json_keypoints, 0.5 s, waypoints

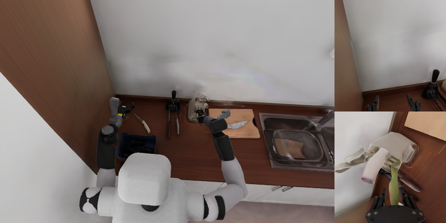R 554 -227 229, 67 29 -68, -63 -28 -73, 35. L 579 216 278, 96 -14 -25, -14 -99 0, 70. Camera -134 -42 1257, 56 0 -83, 5 -100 3
{"right": {"points": [473.3, -261.2, 310.7, 570.8, -219.2, 248.5, 536.5, -234.3, 208.6]}, "left": {"points": [463.7, 232.3, 307.4, 572.4, 171.3, 277.6, 585.1, 260.8, 277.4]}}

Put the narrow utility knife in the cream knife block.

{"right": {"points": [412.7, -270.7, 323.7, 526.0, -243.8, 283.2, 501.4, -266.1, 238.3]}, "left": {"points": [545.7, 150.7, 287.7, 645.2, 86.6, 238.7, 659.9, 174.6, 235.0]}}
